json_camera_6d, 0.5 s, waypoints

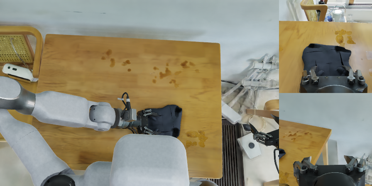R 441 96 1264, -28 -56 78, 94 -31 11, 88. L 84 130 1421, 74 16 66, 5 96 -29, 64. Camera 1414, 0 -31 -95
{"right": {"position": [0.441, 0.096, 1.264], "rotation": [-0.183, -0.770, -0.611, 0.943, -0.314, 0.113], "gripper": 0.088}, "left": {"position": [0.084, 0.130, 1.421], "rotation": [0.673, -0.242, -0.699, 0.046, 0.957, -0.287], "gripper": 0.064}}

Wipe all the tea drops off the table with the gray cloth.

{"right": {"position": [0.441, 0.096, 1.264], "rotation": [-0.183, -0.770, -0.611, 0.943, -0.314, 0.113], "gripper": 0.088}, "left": {"position": [0.104, 0.202, 1.402], "rotation": [0.683, -0.242, -0.689, 0.032, 0.952, -0.303], "gripper": 0.057}}
